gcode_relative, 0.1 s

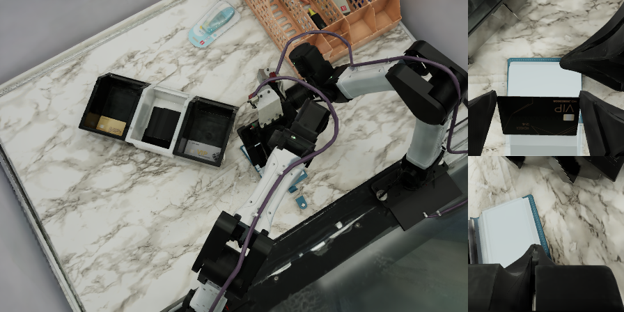R 299 -65 29, 6 93 -37, 84 -25 -48, 0. L 265 -29 85, 65 3 -76, 1 -100 -3, 85. Camera 49 195 1062, 22 -14 -97, -53 -85 0

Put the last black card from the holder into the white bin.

T2 G91 G1 X0.0 Y0.0 Z0.0 A0.0 B0.0 C0.0 S78.8
